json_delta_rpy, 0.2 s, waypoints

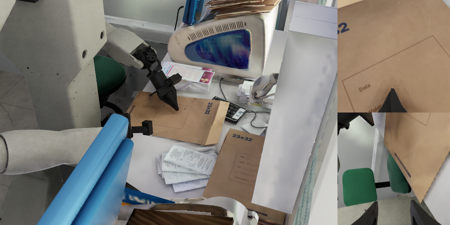R 235 -37 74, -20 90 -39, 19 -35 -92, 33. L 360 140 25, 66 -33 -68, -47 -88 -2, 0. Camera 705 -997 989, -24 73 -64, 95 31 0

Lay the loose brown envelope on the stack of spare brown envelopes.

{"right": {"position": {"x": -54.0, "y": -7.5, "z": -13.9}, "rotation": {"roll": 2.4, "pitch": -2.3, "yaw": -4.6}, "grip": 0.38}, "left": {"position": {"x": -34.4, "y": -1.3, "z": -11.7}, "rotation": {"roll": 0.5, "pitch": 1.6, "yaw": -0.3}}}
